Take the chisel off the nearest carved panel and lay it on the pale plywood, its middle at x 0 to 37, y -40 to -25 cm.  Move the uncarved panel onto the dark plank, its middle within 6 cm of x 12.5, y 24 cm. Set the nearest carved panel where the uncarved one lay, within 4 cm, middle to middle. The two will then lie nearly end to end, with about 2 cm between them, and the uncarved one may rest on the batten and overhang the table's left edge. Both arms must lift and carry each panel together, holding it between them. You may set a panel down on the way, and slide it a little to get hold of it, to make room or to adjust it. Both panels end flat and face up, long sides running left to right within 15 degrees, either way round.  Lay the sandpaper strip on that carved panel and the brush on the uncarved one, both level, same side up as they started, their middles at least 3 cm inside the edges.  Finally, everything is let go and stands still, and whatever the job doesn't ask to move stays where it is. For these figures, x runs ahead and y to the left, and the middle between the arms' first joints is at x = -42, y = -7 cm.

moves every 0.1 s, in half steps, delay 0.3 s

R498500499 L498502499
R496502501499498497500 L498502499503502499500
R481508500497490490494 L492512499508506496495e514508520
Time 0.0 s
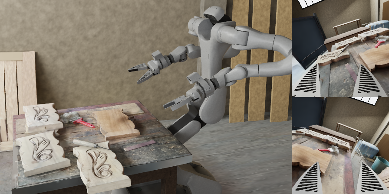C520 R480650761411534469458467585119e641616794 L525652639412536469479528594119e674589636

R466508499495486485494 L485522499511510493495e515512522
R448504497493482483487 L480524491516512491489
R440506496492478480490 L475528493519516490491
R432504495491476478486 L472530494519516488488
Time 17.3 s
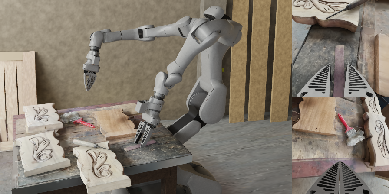C520 R411673763483589458410468469000e507604819 L491700636462590477447500585047e556552623

L501502498500500500493
L500500500500500500492
L500500500500500500492
hold
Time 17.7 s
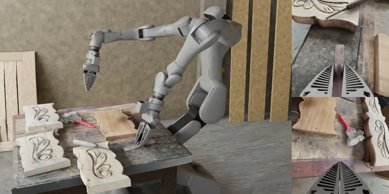C520 R411673763483589458410468469000e507604819 L491700636462590477447500585028e556552623

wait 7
L500492500
L500484500
L502460501
L504440499
L503428499
L502426501
L502446501
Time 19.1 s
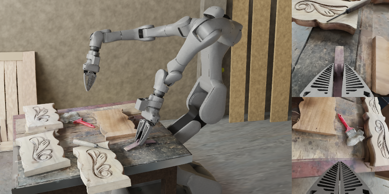C520 R411673763483589458410468469000e507604819 L491695636462589477447499585028e558549622

L500466500
L504486499
L506494502
L508500503
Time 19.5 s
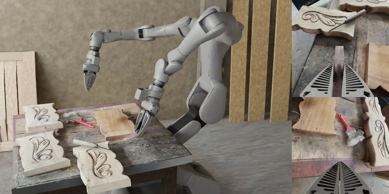C520 R411673763483589458410468469000e507604819 L490683635461589477447499585028e564541621

L506502500
L506500500
L506500500
L504500501
hold
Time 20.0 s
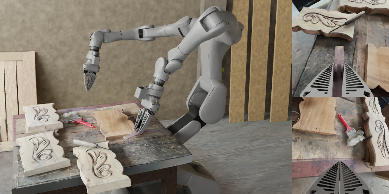C520 R411673763483589458410468469000e507604819 L490682635461589477447499585028e565540621

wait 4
L496498494500502500490
L491494490500506500490
L468482470499514502490
L451474453499520504490
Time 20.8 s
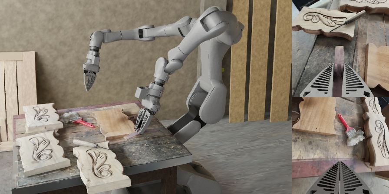C520 R411673763483589458410468469000e507604819 L491682636462590477448500585028e565539621

L455474454499516504490
L455482454499516504490e521506484
L448490448499522502490e517516481
L452498443502522501490
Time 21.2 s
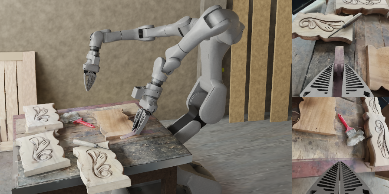C520 R411673763483589458410468469000e507604819 L486679630460590481457500590028e568538621

L455502442500520500490
L453502441499520502490
L452504443499522502490e482524498
L452508443498522499490e477530498
